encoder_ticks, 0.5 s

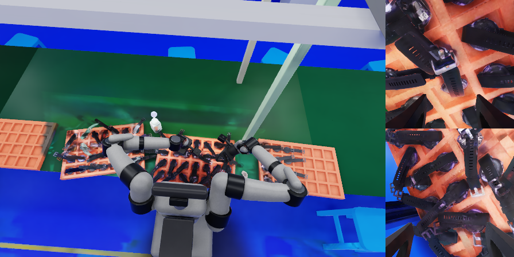R joints -49 87 -61 -127 56 42 -47, 297 -182 167, -13 60 -79, 76 -45 -47, 66. L joints -63 39 -83 -124 -15 50 -68, 331 34 122, -3 -1 -100, -90 44 2, 45. Camera -126 -37 1303, 46 2 -89, 9 -100 2
1489,3041,1354,605,2680,2521,1513,66,1336,2493,1104,638,1872,2615,1272,45

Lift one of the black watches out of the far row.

1528,3104,1336,669,2883,2451,1492,66,1325,2338,1111,762,1828,2514,1217,46
